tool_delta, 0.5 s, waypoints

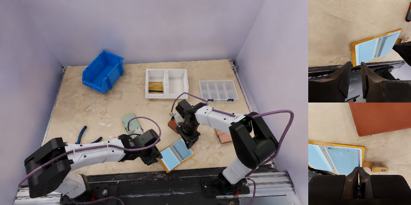R 159 844 287, -12 99 -10, 83 16 53, 0. L 8 820 222, 35 91 24, 76 -42 50, 21. Camera 864, -1 84 54, 100 1 0

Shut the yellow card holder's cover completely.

R500500507501500499500 L498494509502500499501
